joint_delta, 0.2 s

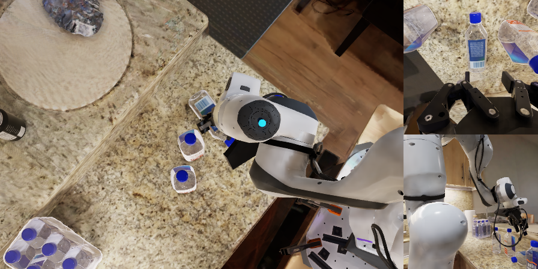R joints -3 -8 7 -143 -17 151 45, 532 13 178, 30 -16 -94, 45 89 -1, 61. Camera 425 246 1150, 11 -17 -98, -85 -53 0

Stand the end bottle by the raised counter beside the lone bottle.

R358396634326207695779499
